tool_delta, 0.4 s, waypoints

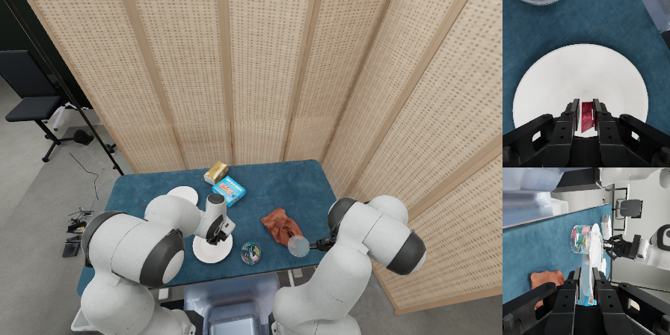R 318 969 356, -94 34 2, -34 -94 1, 13. L -145 1049 408, -7 99 -15, -52 -16 -84, 16. Camera 1108, 2 76 65, 100 -3 0

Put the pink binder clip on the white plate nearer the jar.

R500500500500500500487 L488504510500497506484
